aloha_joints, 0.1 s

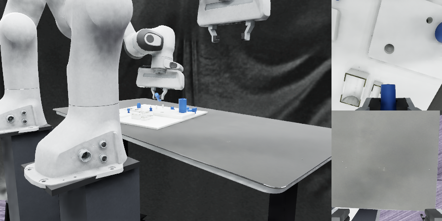R joints -9 -32 -12 -154 -8 123 29, 335 -386 300, 0 0 -100, 0 -100 0, 78. L joints -13 21 -12 -129 -9 139 0, 445 15 94, -24 -9 -97, 46 -89 -3, 14. Camera -312 -802 235, 69 70 -18, 72 -70 0
[-0.224, 0.372, -0.217, -2.248, -0.164, 2.417, 0.001, 0.18, -0.163, -0.562, -0.213, -2.696, -0.138, 2.144, 0.509, 1.00]

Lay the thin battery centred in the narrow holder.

[-0.360, 0.289, -0.136, -2.389, 0.093, 2.598, -0.199, 0.00, -0.163, -0.562, -0.213, -2.696, -0.138, 2.144, 0.509, 1.00]
